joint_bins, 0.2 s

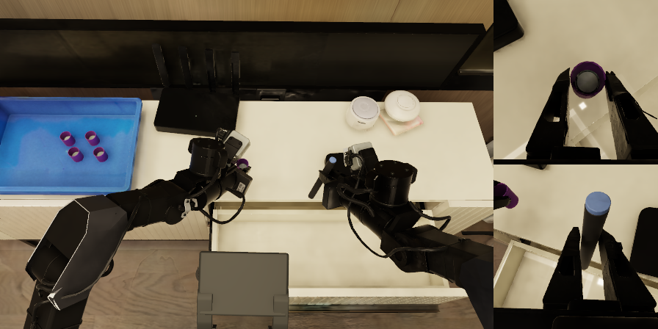R joints 20 91 -60 -24 3 3, 476 -167 160, 73 40 -55, 34 -91 -22, 14. L joints -43 121 -101 -5 14 13, 518 9 100, 64 -42 -64, -55 -84 0, 25. Camera 150 1 854, 44 0 -90, 3 -100 2

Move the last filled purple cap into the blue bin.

128 126 126 138 128 143 0 135 118 137 129 127 125 47
